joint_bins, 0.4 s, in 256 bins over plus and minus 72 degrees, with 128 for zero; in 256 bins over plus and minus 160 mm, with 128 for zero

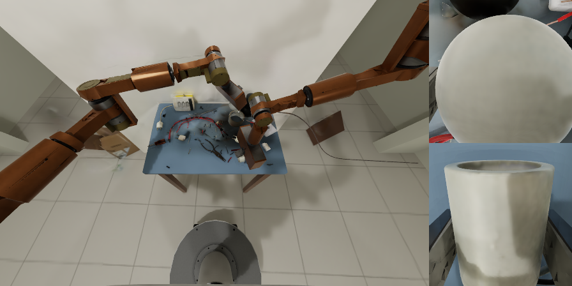R joints 23 71 -13 -97 82 71 -8, 539 -134 49, 0 0 -100, 97 26 0, 35. L joints -21 89 -14 -63 -68 71 -24, 764 -89 161, 24 -34 -91, -82 -58 0, 57. Base. Head 0 62. Camera 299 2 640, 47 1 -88, 0 -100 0

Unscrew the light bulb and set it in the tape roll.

127 128 128 128 127 128 128 0 131 128 129 129 129 125 128 160 128 128 128 128 128
